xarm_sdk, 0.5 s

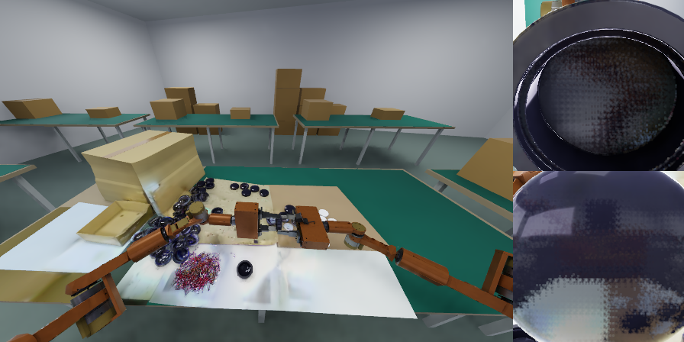R 714 -94 175, 8 100 0, 100 -8 -1, 62. L 716 -77 179, -8 -100 0, 2 0 100, 62. Base. Camera 366 1 635, 84 -1 -54, -1 -100 0
right.set_servo_cartesian([713.9, -94.1, 175.0, -101.1, -89.6, 6.5])
right.set_gripper_position(628)
left.set_servo_cartesian([716.5, -77.5, 178.6, 89.9, 0.9, -4.5])
left.set_gripper_position(630)
base.move(0.0, 0.0, 0.0)

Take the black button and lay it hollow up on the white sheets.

right.set_servo_cartesian([709.6, -108.8, 171.5, -215.9, -84.1, 125.6])
right.set_gripper_position(799)
left.set_servo_cartesian([714.5, -73.9, 174.4, 94.7, 1.6, -4.6])
left.set_gripper_position(564)
